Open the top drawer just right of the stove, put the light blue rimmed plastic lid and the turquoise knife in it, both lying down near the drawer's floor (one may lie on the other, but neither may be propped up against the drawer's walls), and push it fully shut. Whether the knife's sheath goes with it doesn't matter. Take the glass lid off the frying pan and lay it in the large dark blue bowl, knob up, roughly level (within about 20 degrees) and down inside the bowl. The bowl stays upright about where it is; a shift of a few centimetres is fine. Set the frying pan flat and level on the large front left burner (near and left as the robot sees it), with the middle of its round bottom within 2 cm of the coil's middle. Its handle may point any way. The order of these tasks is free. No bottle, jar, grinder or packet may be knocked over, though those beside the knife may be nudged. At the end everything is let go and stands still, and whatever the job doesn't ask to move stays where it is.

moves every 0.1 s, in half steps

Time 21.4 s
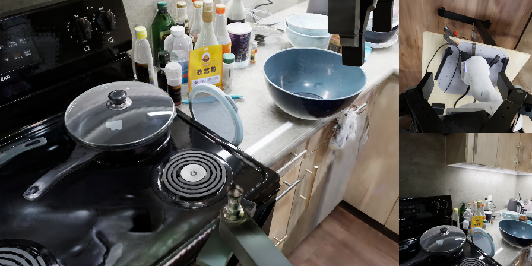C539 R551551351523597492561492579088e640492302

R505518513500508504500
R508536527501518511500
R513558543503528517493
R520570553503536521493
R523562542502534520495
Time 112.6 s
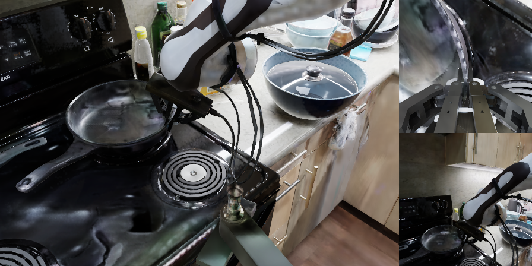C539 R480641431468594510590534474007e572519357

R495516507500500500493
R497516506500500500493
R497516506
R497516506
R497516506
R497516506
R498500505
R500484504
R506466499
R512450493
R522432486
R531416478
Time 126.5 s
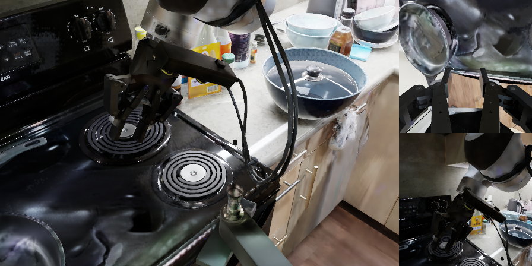C539 R469599370459586470571551548042e594497340

done
